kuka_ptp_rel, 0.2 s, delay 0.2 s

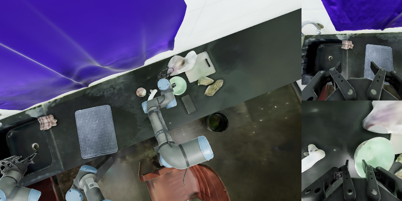R joints -92 -101 -118 -51 77 -2, 482 -555 75, 0 -23 -97, 0 -97 23, 42. L joints -46 -53 -111 -84 71 41, 372 406 410, 47 0 -88, -2 -100 -1, 87. Camera 309 -331 1444, 10 -4 -99, -36 -93 0

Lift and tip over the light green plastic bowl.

R: PTP_REL {A1 -0.10, A2 -0.21, A3 -0.06, A4 0.31, A5 0.00, A6 -0.10}
R: GRIP(1.7)
